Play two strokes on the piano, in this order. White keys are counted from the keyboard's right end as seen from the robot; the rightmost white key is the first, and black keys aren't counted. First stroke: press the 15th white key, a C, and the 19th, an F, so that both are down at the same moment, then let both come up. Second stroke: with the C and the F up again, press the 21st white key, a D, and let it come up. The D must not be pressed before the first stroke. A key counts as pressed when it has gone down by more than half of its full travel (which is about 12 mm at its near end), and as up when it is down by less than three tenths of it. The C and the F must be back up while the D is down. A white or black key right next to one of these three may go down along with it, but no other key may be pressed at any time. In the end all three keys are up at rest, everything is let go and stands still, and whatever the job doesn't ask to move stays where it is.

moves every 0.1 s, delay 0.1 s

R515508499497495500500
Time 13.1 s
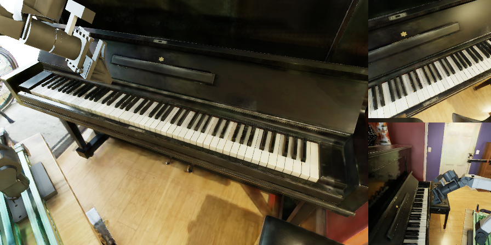C545 R440581382554568550566503425074

R529517497494490500500
R548528496491484499500
R558537497490478499500
R560539500492474498500
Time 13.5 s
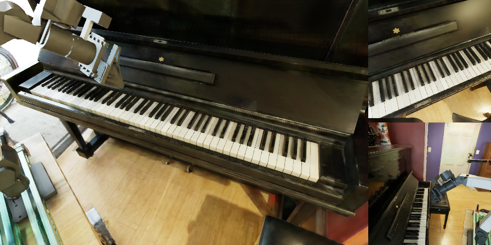C545 R453588379549573548572498430074

R560538502495471496500
R559536503498472495500
R559536504500474494500
R558538504501478495500
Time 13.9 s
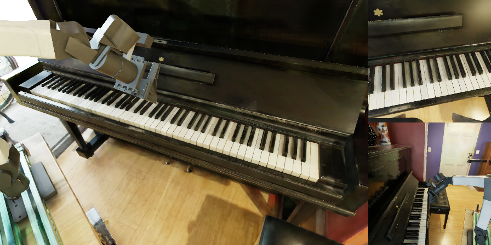C545 R472602377538576554585495448074

R557541504502482496500
R555545503502487498500
R554548501501491500500
R547547500501495502500
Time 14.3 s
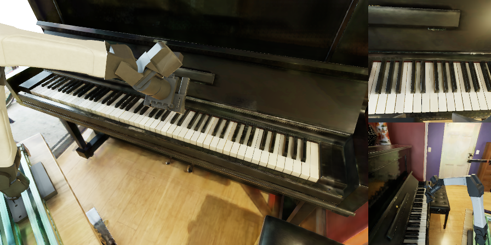C545 R489614377532575558590494458074

R540546500500498503500
R526540499500499503500
R519534500500499503500
R510526500501499503500
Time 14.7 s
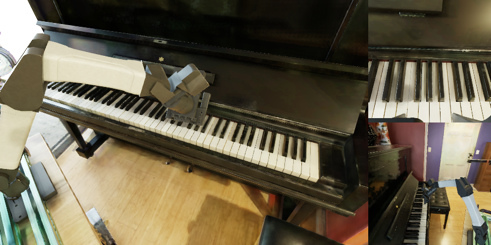C545 R502628376530576558591495459074

R507519500
R502514499
R501511499
R501510500
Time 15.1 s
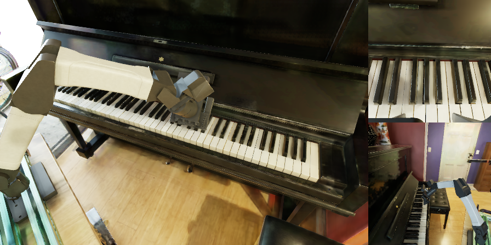C545 R504630376530576558591496459074

R501511500
R501511500
R500511499
R498508499
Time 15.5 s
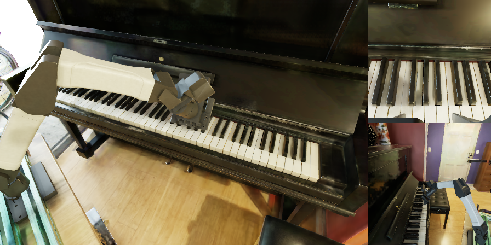C545 R504632377529576559591497459074

R499503499
hold
hold
hold
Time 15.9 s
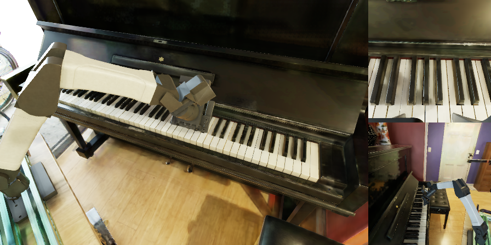C545 R504633376528576559591498459074

R500502498499501501500
R501504496
R502506494
R503507493499502502500
R503508492499502502500
R502506495
R500503497
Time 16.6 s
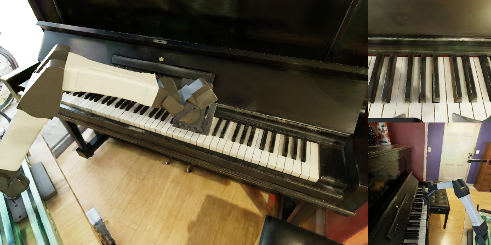C545 R505635374528576558591498458074

R499502499
hold
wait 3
R499502499
R498502499
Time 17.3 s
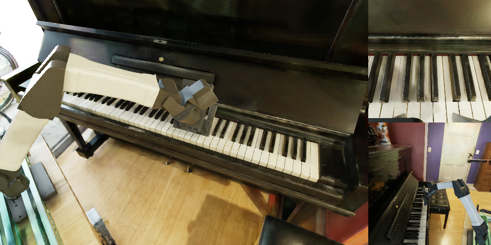C545 R505635374528576558591498458074

R498501499
R498501499
hold
hold
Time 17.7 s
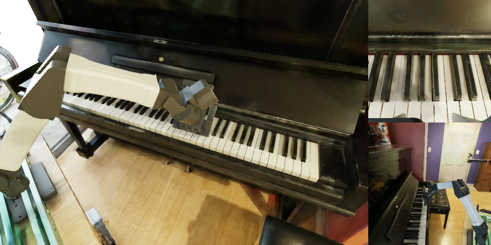C545 R505635374528577558591499458074

hold
R499506500499500501500
R498511499499500502500
R496517499499501504500
R495520499499500504500
R496518499499500504500
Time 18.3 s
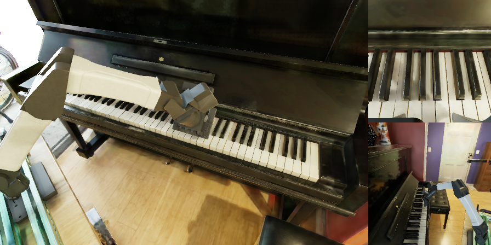C545 R504639374526578557591501458074

R496516499499500503500
R496513499
R497510499
R500491501500500499500
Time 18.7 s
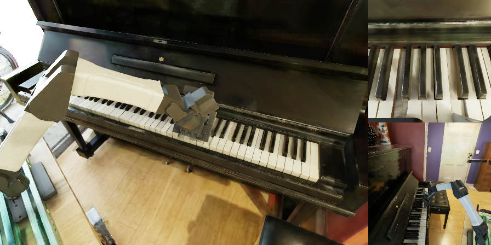C545 R504641374525578557591502458074

R504473502501500495500
R504465503502500493500
R505457503502500491500
R497456508502499492500
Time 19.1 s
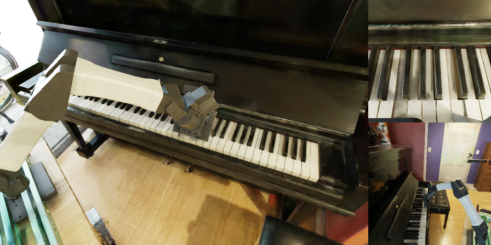C545 R504639374526578557591501458074

R488460511502497494500
R475471515501496497460
R466480521500494500460
R461487522500493501460
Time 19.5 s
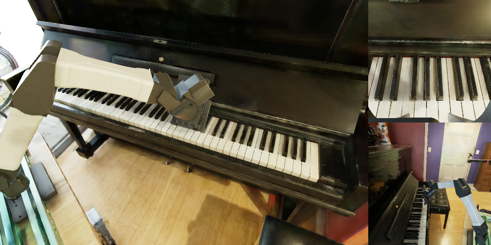C545 R499631376526577558592499461039

R462490521499493502461
R466492515499495502483
R472493511500496501500
R478495506500497501500
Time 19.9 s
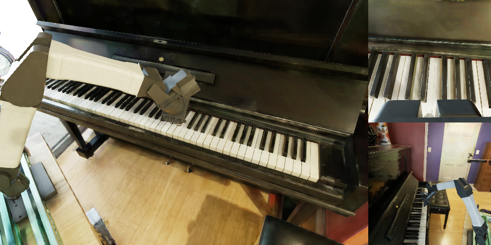C545 R489633382518579559594503467000

R484498504500498501500
R491500503500499500500
R493503502500499501500
R493507501499499502500
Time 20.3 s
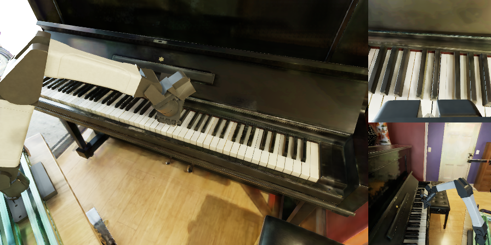C545 R484635383514580558595506468000

R493509501
R493512500499499503500
R493512500499500503500
R492514500499500503500
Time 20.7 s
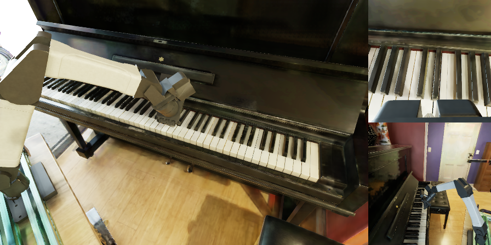C545 R484636383514581558595507468000

R493513500499500503500
R493513500499499503500
R493514500499499503500
R493513500499500503500
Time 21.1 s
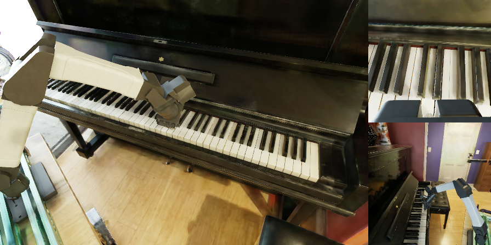C545 R483639382512581557594508468000

R494509501
R494507501
R495507501
R495507501
R495507501
R495507501
R495506501
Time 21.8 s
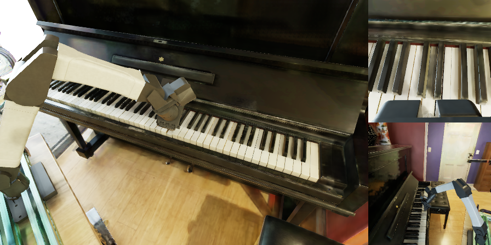C545 R483640382511582557594509468000

R495505501
R496503501
R497502501
R498501500
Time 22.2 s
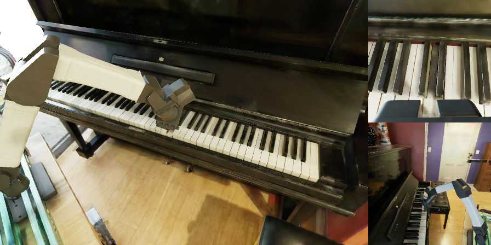C545 R482641382511582556594510468000

R498501500
R498501500
R498501500
R498501500
R498501500
R498501500
R498501500
R498501500
R498501500
R498485500501499497500
R498468500502499494500
R498453499503500491500
R500438498504500488500
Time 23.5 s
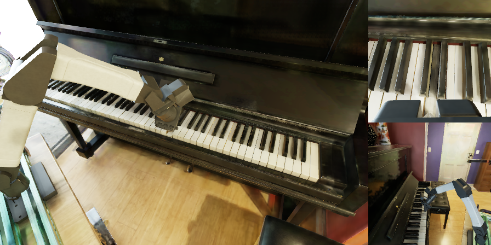C545 R481641382511582556594509468000

R504429493505502486500
R503428489506502486500
R500437481505504488540
R496446475504505490540
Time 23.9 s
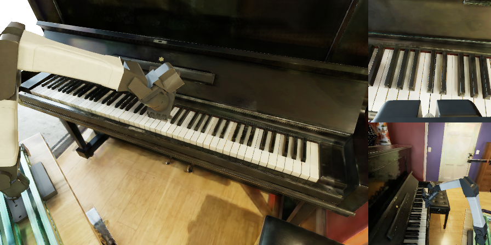C545 R478624381519578559595500469007

R499461478503505493540
R503471485503503494540
R506478494502502495528
R505481496502501495516
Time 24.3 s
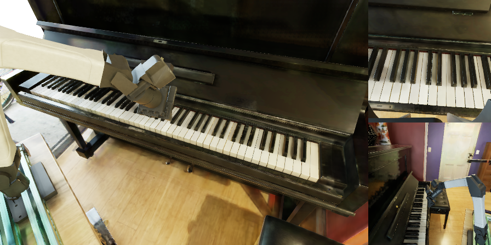C545 R477619376523577559594499465066

R506479497502501495500
R507479497502501495500
R507479498502501495500
R506482498502500496500
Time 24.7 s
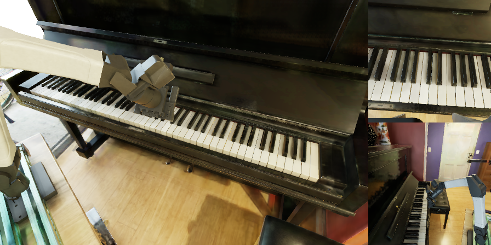C545 R477618376525576560594497465074

R505488499501500497500
R504493500
R502497501
hold
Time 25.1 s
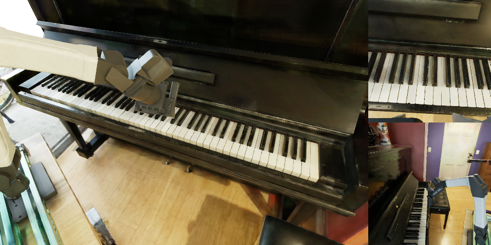C545 R478614375527575560593495464074

hold
hold
hold
hold
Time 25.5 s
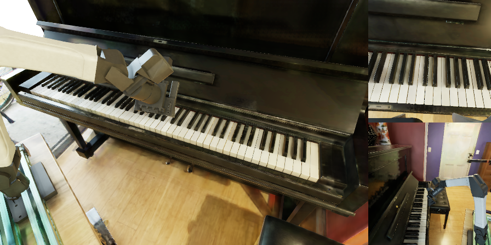C545 R478614375527575560593496464074

hold
hold
hold
hold
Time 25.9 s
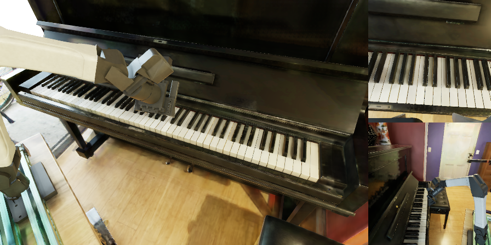C545 R478614375527575560593495465074

hold
hold
hold
hold
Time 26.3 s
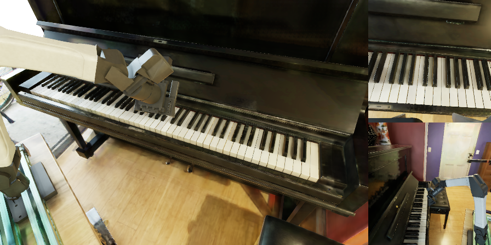C545 R478614375527575560593495465074

hold
hold
hold
hold
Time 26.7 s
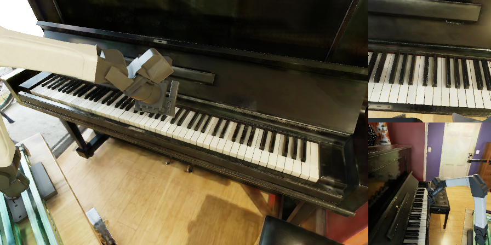C545 R478614375527575560593495465074

done
